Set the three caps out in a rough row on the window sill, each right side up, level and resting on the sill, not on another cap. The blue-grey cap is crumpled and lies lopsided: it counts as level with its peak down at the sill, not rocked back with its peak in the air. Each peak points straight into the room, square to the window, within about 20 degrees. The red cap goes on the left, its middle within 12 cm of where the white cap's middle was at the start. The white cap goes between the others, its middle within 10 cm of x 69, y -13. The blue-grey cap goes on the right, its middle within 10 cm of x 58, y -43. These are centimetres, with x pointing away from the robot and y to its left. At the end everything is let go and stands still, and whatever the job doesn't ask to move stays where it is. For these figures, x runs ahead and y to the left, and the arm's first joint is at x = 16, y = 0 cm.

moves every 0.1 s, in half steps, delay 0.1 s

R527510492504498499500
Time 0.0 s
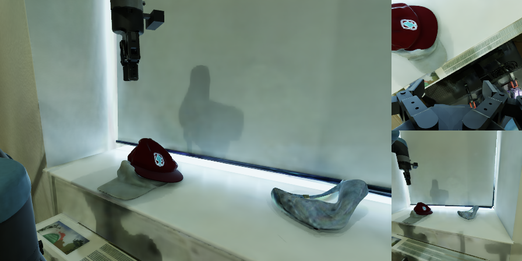C512 R458502398499600499541499409085

R553518482508494498500
R599536469515490494500
R635550457521486492500
R663562446526484490500
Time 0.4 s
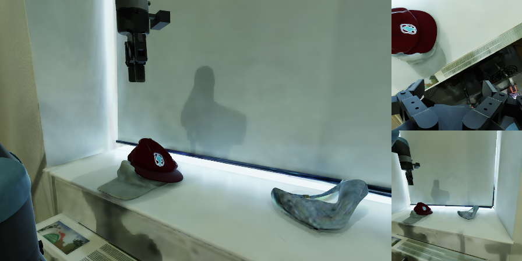C512 R464504397500600502543502410085

R682568439528482490500
R693572433530480489500
R699574432530480487500
R701576431532480487500
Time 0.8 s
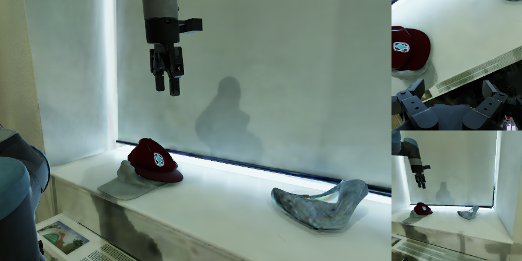C512 R488512389505599515551511415085

R703578431532480487500
R703578431532480489500
R702578429532480489500
R700578429532480489500
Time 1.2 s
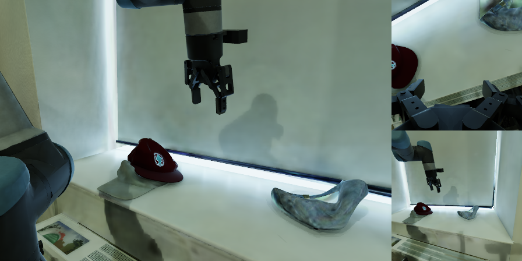C512 R513520382508595529559519421085

R700578429532480489500
R701578431532480489500
R703576431532480489500
R703574433532480487500
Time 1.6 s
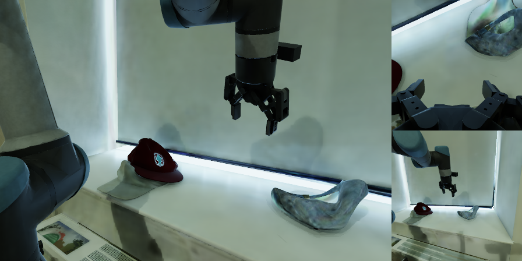C512 R534528375509591540566525429085

R705574432532480487500
R705574432532480487500
R703574431532480487500
R690570436530482489500
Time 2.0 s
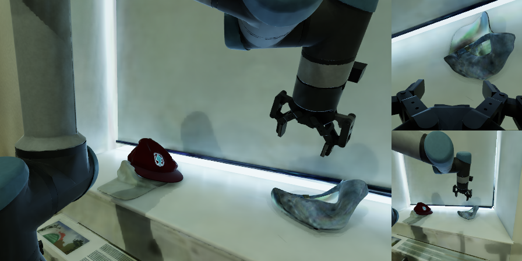C512 R559536367510584553573530438085

R676566440528484490500
R646556449522486491500
R619546459519488494500
R579534471513492496500
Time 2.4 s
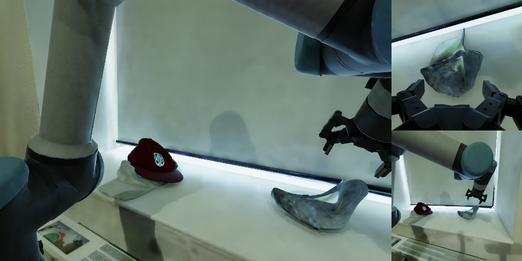C512 R580543360510577563579533447085

R549522482510496497500
R526514490
R511510495
R505506496
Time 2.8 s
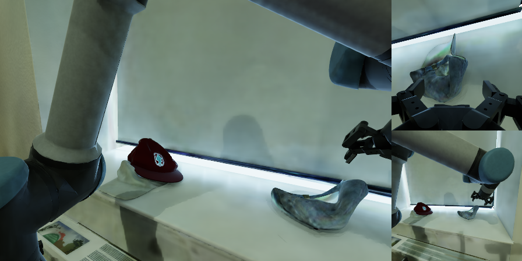C512 R588546358509574566581533451085

R501506498
R501504498
hold
hold
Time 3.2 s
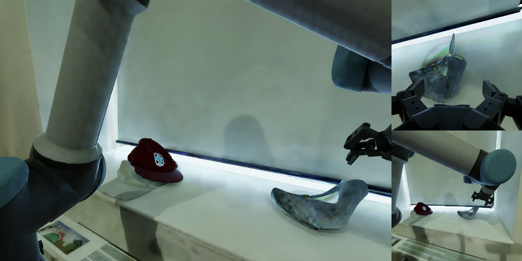C512 R588547357509574567580534451085

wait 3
R498518515509502495500
R500538529518506491500
R501568552532510482500
R499594569543512475500
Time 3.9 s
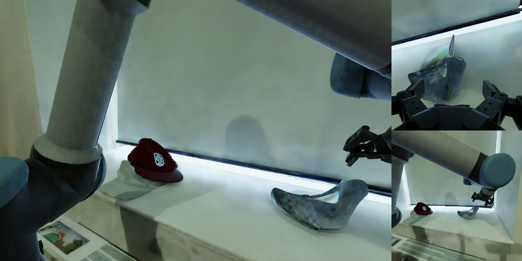C512 R589548358511572569581534451085

R498598573545514475500
R497594574543512475500
R497580568536512481500
R498566565531510485500
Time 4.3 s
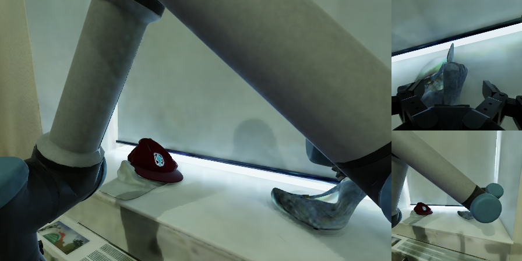C512 R590559366522557579582533453085

R501556560526508488500
R503548560520506490500
R501534546515504494460
R497524534509502495460
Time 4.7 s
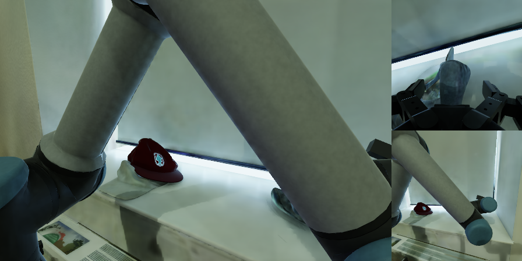C512 R591566373529546584582534453085

R496514522506500498460
R494510514
R495506510501500502460
R494504508501500502460
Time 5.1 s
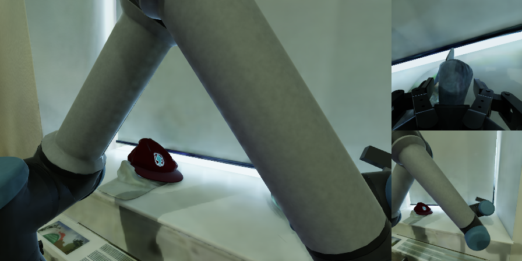C512 R591568375530543585582534454045

R493504506501500502460
R495504504500500500460
R497502503500500500461
R498502501500500500462
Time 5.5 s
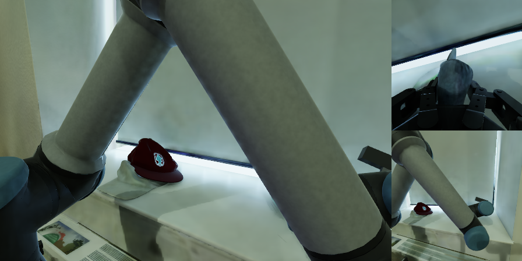C512 R590568376530543585582534454038

R493482498500500500463
R486464496500500500463
R479440494
R474420491
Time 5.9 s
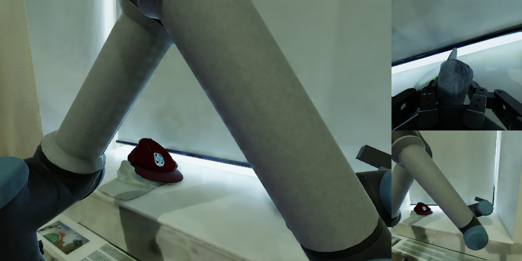C512 R589567377530543585582535454037

R476418488
R480424487
R486442489
R493460490
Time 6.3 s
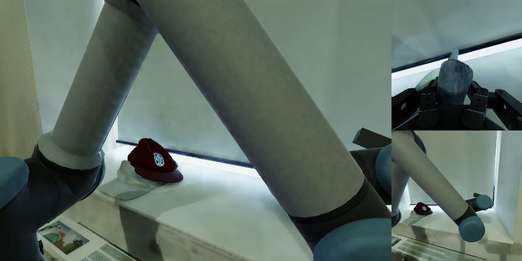C512 R586559376530543585582535454037

R498474492
R500482492
R502488493
R502490493
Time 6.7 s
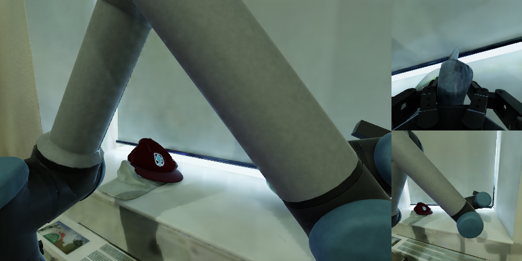C512 R585556376530543585582535454037

R502490493
R503492495
R501496498
hold
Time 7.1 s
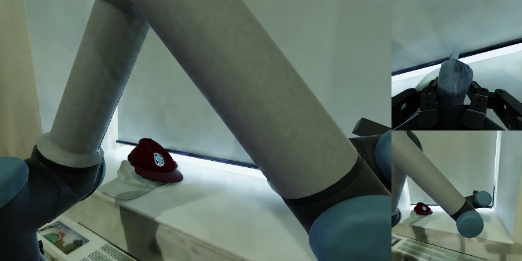C512 R585555375530543585582534454037

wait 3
R493490498490502509490
R484478494480506516490
R470456490461510532490
R456438486448516542490
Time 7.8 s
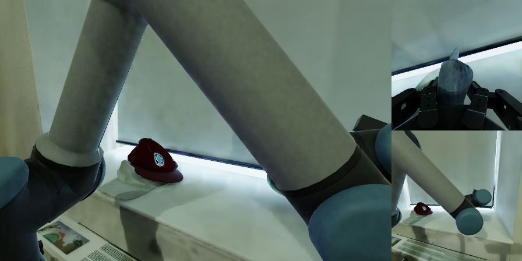C512 R584553374530548582580535451037

R447424484436518552490
R438414481429522558490
R436412479426522559490
R435412477424524562490
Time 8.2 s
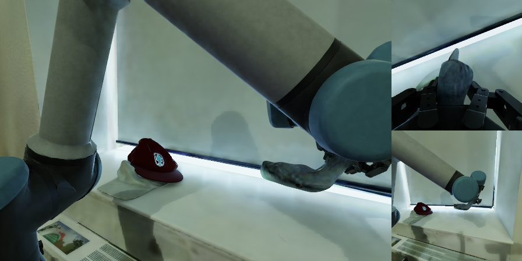C512 R580546373523570567569537438037

R439424476424524562490
R445434474422524562490
R453452474422522562490
R461466474422522562490
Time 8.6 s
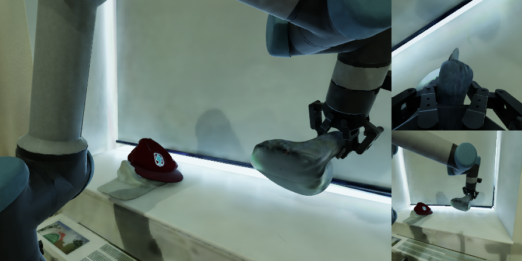C512 R572538370507591540552531421037

R469490473422522562490
R478508473422522562490
R488530474422522562490
R497548474420522563490
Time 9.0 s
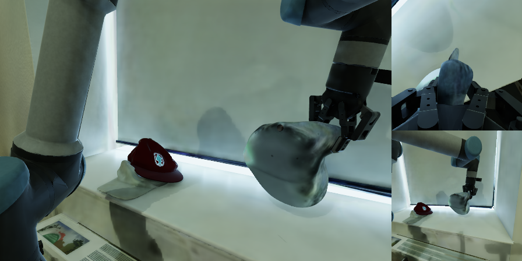C512 R568536366484598510537516409037

R503564474420522563490
R507574475420522563490
R510578476424520562490
R512580478427520559490
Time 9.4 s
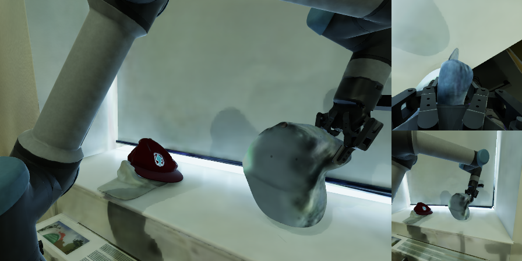C512 R568542363458589482527493404037

R511574482438516551490
R510570485450512542490
R507568490465508529490
R505566494476504519490
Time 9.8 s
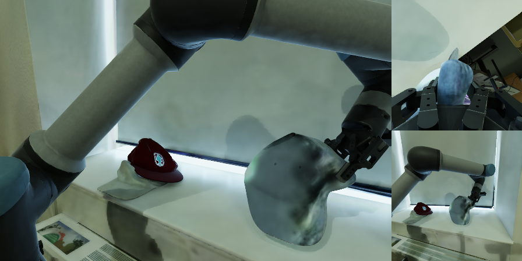C512 R570551360438571465523474406037

R504566501483500507490
R506564507489496499490
R513560515487488485490
R517556524484480475490
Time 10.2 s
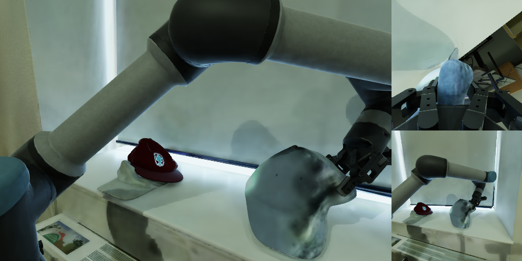C512 R571559360435565460523467409037

R521552529483474470490
R524546533482468466490
R524540533481466464490
R524536533481464464490
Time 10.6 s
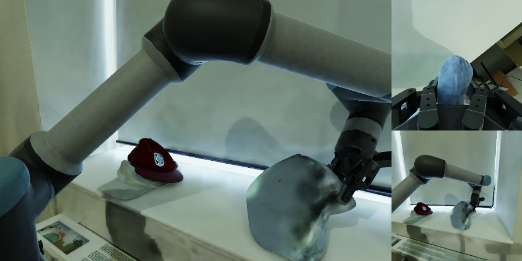C512 R573565362447569451527459413037

R522528527484466467490
R519524524485468471490
R514516519490476480490
R508510512492484488490
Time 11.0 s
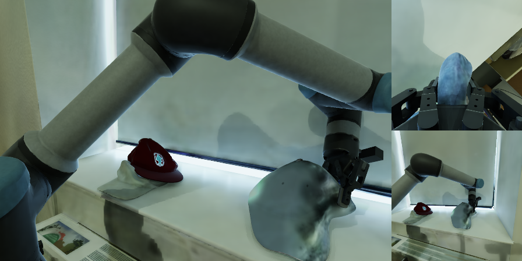C512 R576568365464571440532449420036

R506510515499490490514
R506510519505494490507
R507512523510496491512
R508512527514498490512
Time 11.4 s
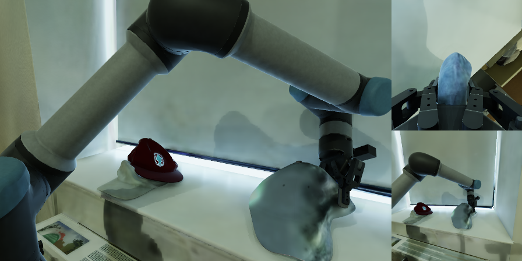C512 R577569367471572437533446423036

R508514529514498490516
R508512529516498491509
R509512531516498491522
R509510531516500491520
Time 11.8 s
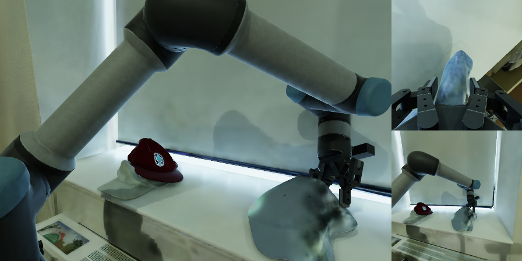C512 R578571370474577442531449420050

R507508523512500492516
R503504518507500496515
R501502510
R500500506
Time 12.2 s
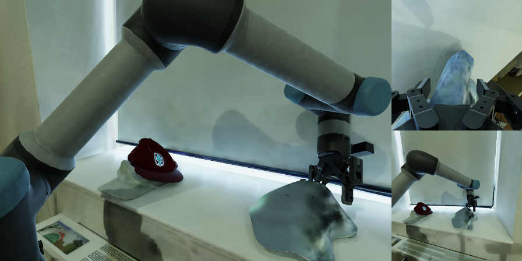C512 R579572373477581446530453417068

R499500504
R499500504
R499500504
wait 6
R510478507510500493500
R519454515521500486500
R521414523533500478506
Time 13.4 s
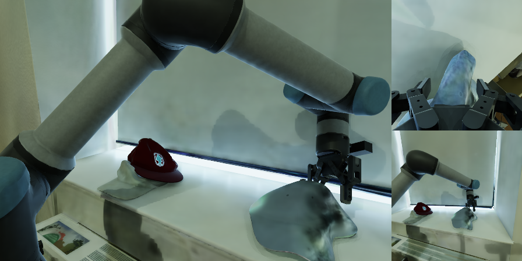C512 R580571374477582447530454416068

R520382525540500474506
R508348529545502470514
R496326530549502469514
R465336544545510470512
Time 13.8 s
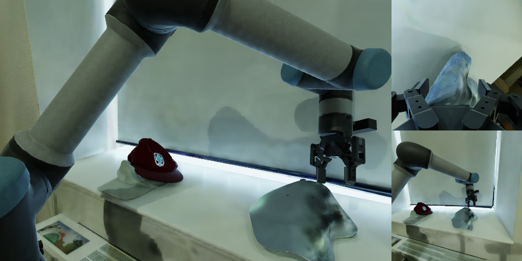C512 R582556378487592462525466409074

R437354556542516471511
R396398578533528476505
R363436596525538480500
R339466611521546486500
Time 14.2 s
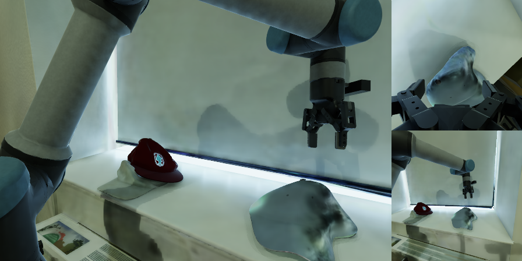C512 R576541384496597477516478404084

R321486621517550487500
R312498626516552489500
R308502627516552489500
R306506627514552490500
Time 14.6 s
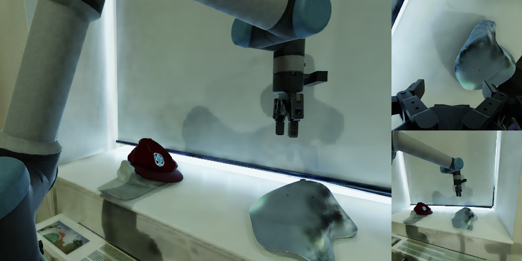C512 R556538398498599485496485401085

R306506627514554490500
R304506628514554492500
R304506630514554492500
R304506630514554492500
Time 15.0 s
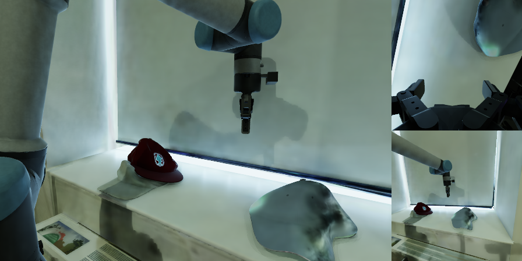C512 R533538414500600491474492404085

R304508628514554492500
R304508628514554490500
R304508628516554489500
R304508628516554489500
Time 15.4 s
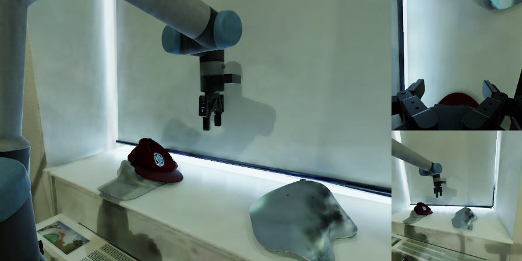C512 R510539430503600497453499412085

R306506627516554489500
R306506627514552492500
R306506627514552492500
R305508625514552492500
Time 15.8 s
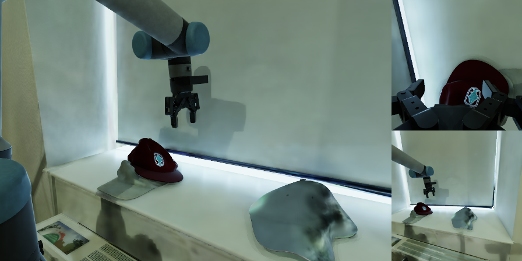C512 R484539448508600503433507426085

R306510627514554490500
R318508620514550490500
R331508614512548490500
R360506593510540493500
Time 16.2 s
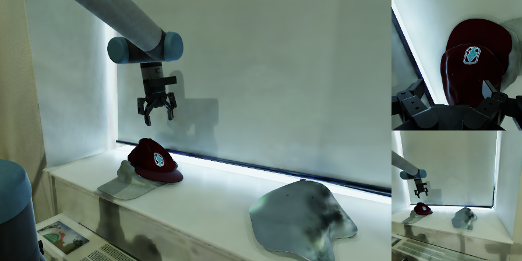C512 R462540463513599506419514443085

R387506577508532493500
R423504551505522496500
R453504532503514497500
R476502517502508499500
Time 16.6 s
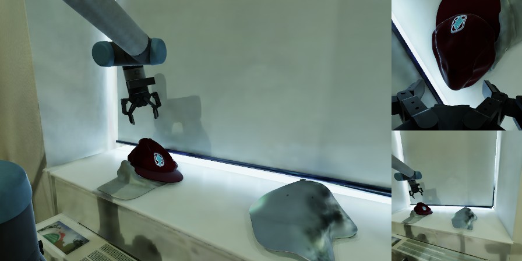C512 R450540471515599508413517453085

R490502507
R495502504
R499504502
hold
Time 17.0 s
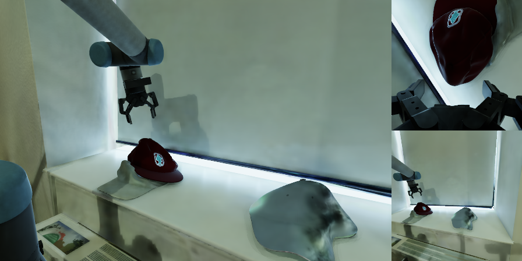C512 R447540473516598508412518456085

hold
hold
hold
hold
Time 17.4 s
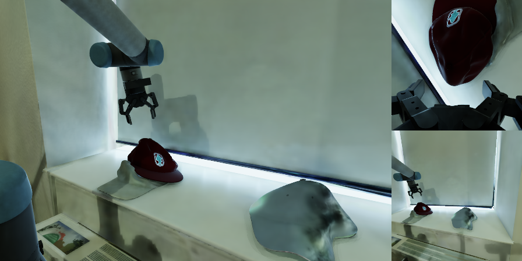C512 R447541473516598508412518456085

hold
R503530503
R504562507500504500500
R507592508500506500500
R509612510500508500500
R510610507500508500500
R510602505
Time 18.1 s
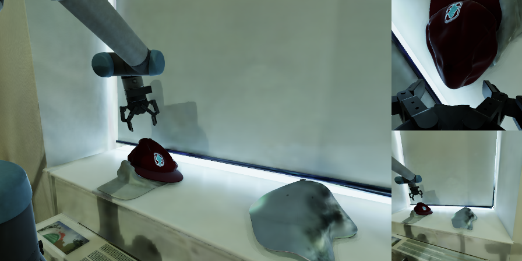C512 R448549475516598508411518457085

R511592503
R513584500
R510562499498502501460
R509542495498502501460
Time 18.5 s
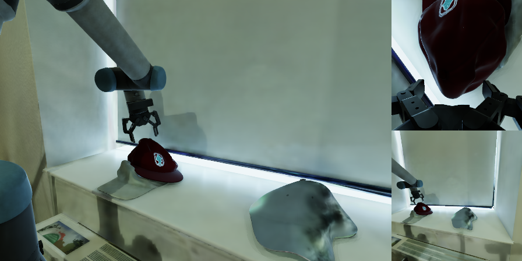C512 R449560476516598508411518459085

R507526494498500501460
R505516494
R505510494498500501460
R503508495498500501460
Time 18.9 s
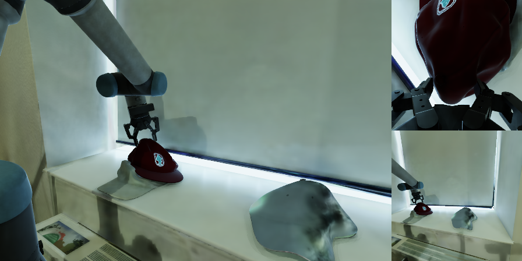C512 R450563476516598508411518459058

R502508493498502501460
R502508493498502501460
R501480489498502501460
R500454487
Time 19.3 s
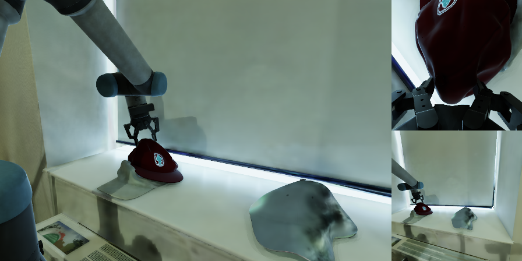C512 R450563476516598508411518459057

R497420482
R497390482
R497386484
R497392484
